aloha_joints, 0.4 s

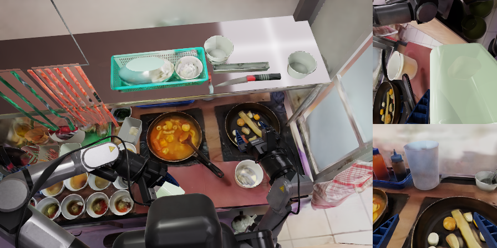R joints -8 -13 -42 -134 123 -78 65, 434 -312 148, 91 27 -31, 27 -96 -5, 101. L joints 71 145 77 -119 -13 -44 56, 240 -6 154, -33 -75 -57, -36 66 -66, 9. Camera 49 -47 1089, 41 -2 -91, -9 -100 -2
[1.240, 2.534, 1.341, -2.075, -0.233, -0.764, 0.972, 0.09, -0.140, -0.227, -0.731, -2.347, 2.140, -1.355, 1.140, 1.00]

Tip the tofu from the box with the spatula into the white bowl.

[1.575, 2.476, 1.430, -2.058, -0.009, -0.747, 1.242, 0.02, -0.140, -0.227, -0.731, -2.347, 2.140, -1.355, 1.140, 1.00]
